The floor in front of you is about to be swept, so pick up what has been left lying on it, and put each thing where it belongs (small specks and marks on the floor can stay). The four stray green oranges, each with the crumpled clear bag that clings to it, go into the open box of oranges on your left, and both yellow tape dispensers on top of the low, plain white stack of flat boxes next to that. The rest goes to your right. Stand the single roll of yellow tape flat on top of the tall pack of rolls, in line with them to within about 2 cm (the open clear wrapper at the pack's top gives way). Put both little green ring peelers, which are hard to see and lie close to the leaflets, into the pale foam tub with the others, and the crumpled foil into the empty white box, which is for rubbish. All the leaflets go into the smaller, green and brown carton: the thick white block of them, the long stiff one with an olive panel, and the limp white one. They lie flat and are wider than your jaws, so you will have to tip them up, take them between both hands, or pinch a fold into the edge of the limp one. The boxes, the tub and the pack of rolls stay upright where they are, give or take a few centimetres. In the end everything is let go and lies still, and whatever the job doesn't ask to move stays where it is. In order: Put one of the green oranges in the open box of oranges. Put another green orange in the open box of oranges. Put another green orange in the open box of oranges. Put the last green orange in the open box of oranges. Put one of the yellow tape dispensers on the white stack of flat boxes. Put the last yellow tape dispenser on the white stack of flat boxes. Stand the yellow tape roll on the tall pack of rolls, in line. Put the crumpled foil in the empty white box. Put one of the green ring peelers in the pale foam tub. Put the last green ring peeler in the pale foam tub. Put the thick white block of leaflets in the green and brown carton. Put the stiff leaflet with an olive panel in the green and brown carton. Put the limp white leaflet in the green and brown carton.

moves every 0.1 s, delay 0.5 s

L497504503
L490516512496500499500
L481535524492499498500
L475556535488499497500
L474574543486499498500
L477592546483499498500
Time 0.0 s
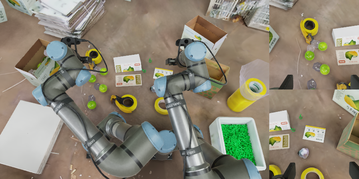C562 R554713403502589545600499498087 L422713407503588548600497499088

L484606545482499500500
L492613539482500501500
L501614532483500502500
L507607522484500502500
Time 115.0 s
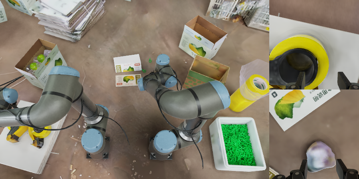C562 R535804418500600500569500428051 L310779358500600500504500600054

R498510497500495500532
R498515497500495500532
R499515498500497500519
R500517499500499500507
R500516500
R500516500
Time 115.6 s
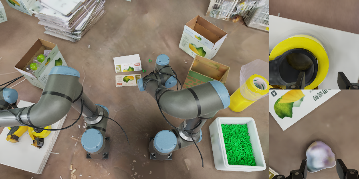C562 R535806418500600500571500430064 L310779358500600500504500600054

R501514500
R501513500
R501512500
R501508499
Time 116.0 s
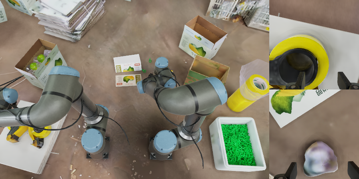C562 R534811417500600500573500432083 L310779358500600500504500600054

R501504499
R501500500500500500460
R501498500500500500460
R501498500500500500460
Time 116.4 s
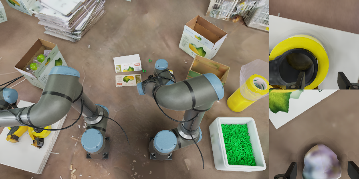C562 R534816418500600500573500432083 L310779358500600500504500600054

R500498501500500500460
R500499501500500500460
R500499501500500500460
R501495500500500500460
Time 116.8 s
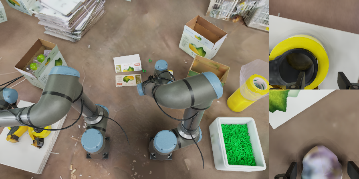C562 R534817417500600500573500432067 L310779358500600500504500600054

R501490500
R500486501
R500486501
R500486501
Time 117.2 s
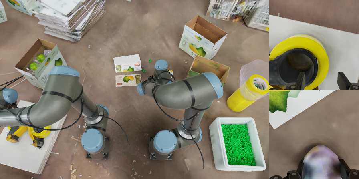C562 R534816417500600500573500432058 L310779358500600500504500600054

R500485500
R500486501
R500487501
R500492501
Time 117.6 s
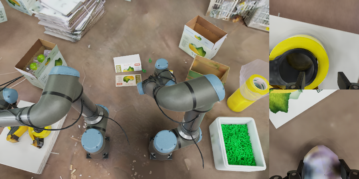C562 R535813417500600499573500432058 L310779358500600500504500600054

R500496500
hold
hold
R500498503
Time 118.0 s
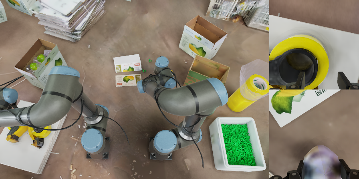C562 R535808417500600499573500432058 L310779358500600500504500600054

R501495510501501500490
R503490521
R506486532501502499490
R509481542501503499490
R512476550501504499490
R516471557501504499490
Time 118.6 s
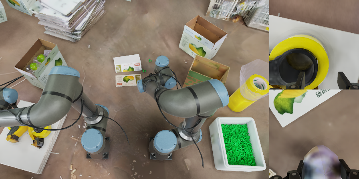C562 R534806418500600500573500432058 L310779358500600500504500600054

R521467562502504499490
R527463565502504499490
R534460566502504499490
R540457567502505498490
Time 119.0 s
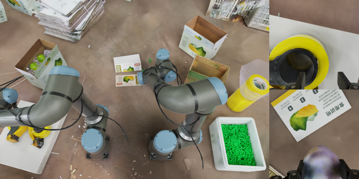C562 R537800432500600502570501429058 L310779358500600500504500600054

R547455565502505498490
R552454561502505498490
R557453556502505498490
R561453550502506498490
